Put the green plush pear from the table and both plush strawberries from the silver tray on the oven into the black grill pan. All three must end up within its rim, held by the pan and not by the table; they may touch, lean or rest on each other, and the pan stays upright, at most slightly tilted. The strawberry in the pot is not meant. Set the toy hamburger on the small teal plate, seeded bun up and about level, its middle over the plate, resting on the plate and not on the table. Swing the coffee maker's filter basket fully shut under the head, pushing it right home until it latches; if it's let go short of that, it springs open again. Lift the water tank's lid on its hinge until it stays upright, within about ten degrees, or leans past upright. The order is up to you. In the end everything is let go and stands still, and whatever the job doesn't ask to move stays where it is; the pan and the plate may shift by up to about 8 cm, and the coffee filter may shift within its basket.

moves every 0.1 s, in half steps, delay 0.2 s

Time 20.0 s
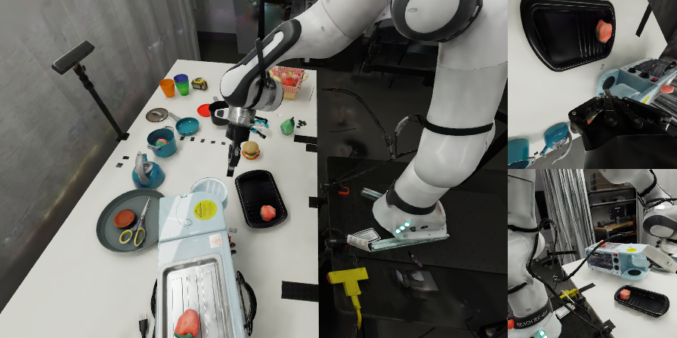C550 R482669381481579441521445419000e580541387

R452506507485482516500
R457506507488482515500
R459506505488482515500
R458504507488484515500
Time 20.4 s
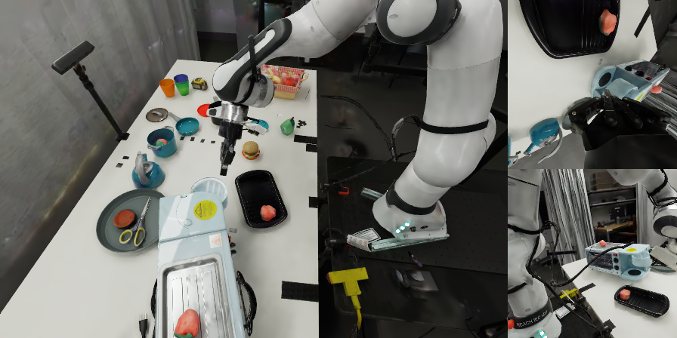C550 R477668381483573434533441426000e576546391

R458504507489484513500
R460506508489484513500
R465508506489488511500
R472510506492492510500
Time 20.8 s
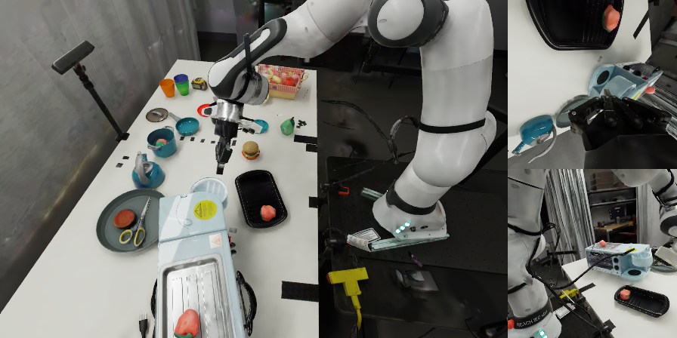C550 R474666381485571431540440431000e574549394

R476512506494494509500
R481510505494496509500
R481510503495496507500
R483508504495496507500
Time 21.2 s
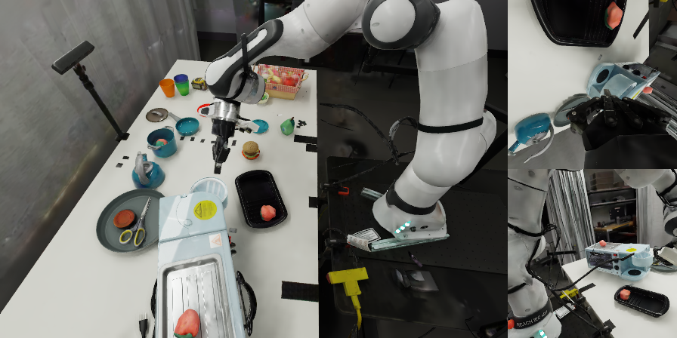C550 R473666382486569429542440432000e573551395

R485510505496496505500
R490508503
R493506502
hold
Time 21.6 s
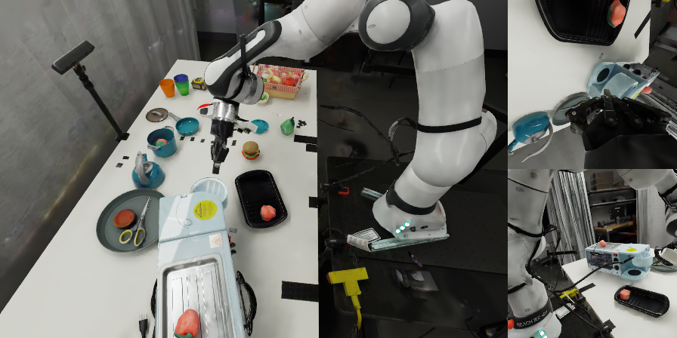C550 R471667382485568428544440434000e572552397

hold
R503496499
R503496499
R504498500
